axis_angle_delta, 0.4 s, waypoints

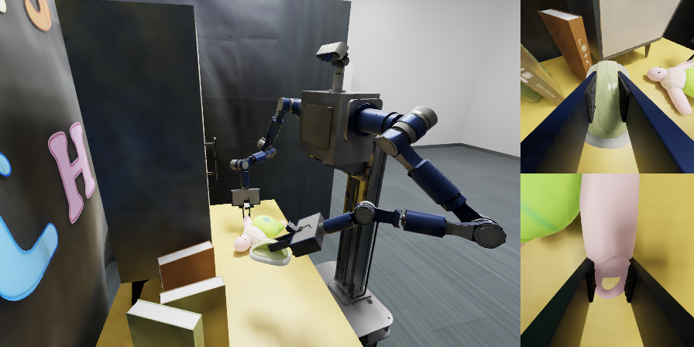R 324 -243 51, 5 25 -97, 98 -19 0, 23. L 385 268 254, 67 -53 -52, -62 -78 0, 20. Camera 673 926 768, -32 -88 -34, -94 34 0

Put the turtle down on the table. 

right position: 3.8 10.3 0.0; rotation: 0.00 -0.01 1.00 28.5; gripper: 0.0
left position: 0.0 0.1 0.1; rotation: 0.73 0.67 -0.15 0.2; gripper: 0.0
